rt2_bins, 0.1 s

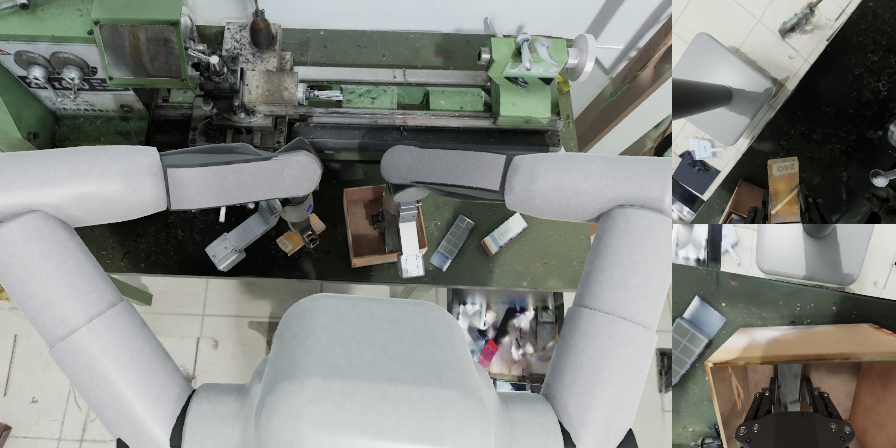R 370 -65 24, 0 0 -100, -14 99 0, 34. L 315 115 135, 0 0 -100, 76 64 0, 37. Camera 61 39 971, 31 1 -95, 4 -100 0

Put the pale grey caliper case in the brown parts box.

0 129 129 128 128 128 128 125 128 128 128 128 128 128 164
